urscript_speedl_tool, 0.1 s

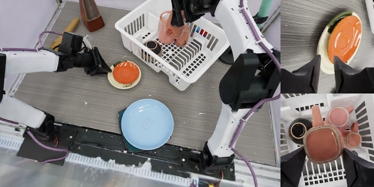R 160 504 573, -44 65 62, 82 1 57, 65. L -141 669 437, 57 71 42, 76 -65 7, 25. Camera 715, 1 90 44, 100 -1 0

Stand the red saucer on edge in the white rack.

speedl(in_tool([-0.066, 0.002, 0.052, -0.05, 0.12, -0.06]), a=5) # right
rq_move(186) # right
speedl(in_tool([-0.013, 0.013, 0.054, -0.03, 0.05, 0.01]), a=5) # left
rq_move(205) # left
